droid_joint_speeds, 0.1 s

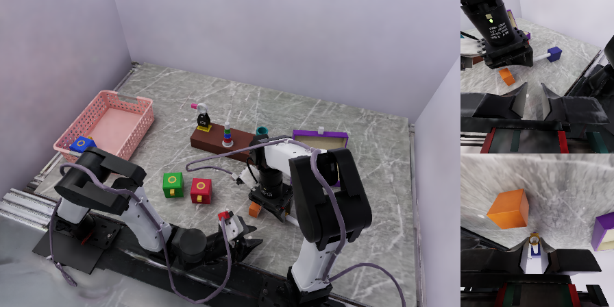R joints 34 97 56 -55 5 -39, 208 -208 32, -2 -12 -99, 96 -29 2, 25. L joints -90 122 44 71 -45 -5, 114 -155 59, 70 -71 -8, -71 -70 0, 33. Camera -211 -204 799, 59 21 -78, 33 -95 -1

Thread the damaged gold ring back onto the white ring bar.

[-0.06, -0.08, -0.08, 0.01, 0.00, -0.06, 1.00, 0.00, 0.00, 0.00, 0.00, 0.00, 0.00, 0.62]
